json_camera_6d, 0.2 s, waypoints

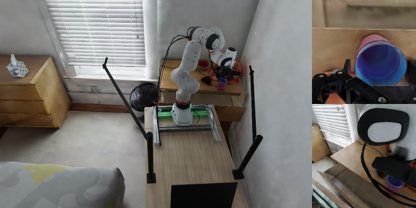R 621 -213 1943, 1 67 74, -100 -5 6, 89. Camera 1310, 0 -71 -71
{"arm": {"position": [0.621, -0.213, 1.943], "rotation": [-0.077, 0.737, -0.672, -0.997, -0.048, 0.062], "gripper": 0.089}}

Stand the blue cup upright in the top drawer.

{"arm": {"position": [0.621, -0.213, 1.943], "rotation": [-0.077, 0.737, -0.671, -0.997, -0.047, 0.063], "gripper": 0.049}}
